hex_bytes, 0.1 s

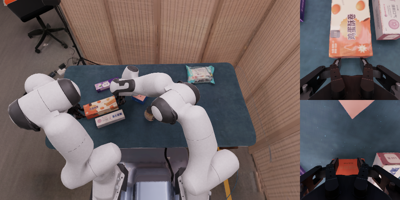R -237 1092 629, -40 91 -15, 36 0 -93, 45. L -475 1092 535, 40 91 15, 37 0 -93, 45. Camera 1124, -1 86 50, 100 1 0

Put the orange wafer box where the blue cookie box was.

7F67FE7FB80080080078780F7FF7F1800800800787
